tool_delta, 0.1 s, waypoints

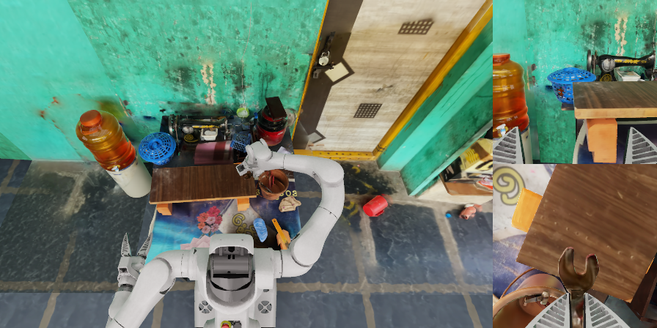R 74 1271 689, 2 98 18, -48 -15 86, 13. L -489 1310 363, -4 21 98, 100 0 4, 108. Camera 1507, 2 86 51, 100 -3 0

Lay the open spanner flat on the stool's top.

R535510513495485466487 L500500500500501500502
